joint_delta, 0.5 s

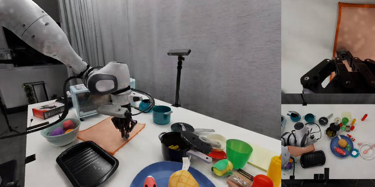R joints 23 36 -22 -108 19 141 -35, 631 23 27, 0 -1 -100, -42 91 -1, 20. Camera 352 -493 408, 57 77 -29, 79 -61 -5

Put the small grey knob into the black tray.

R572270421232402566541480
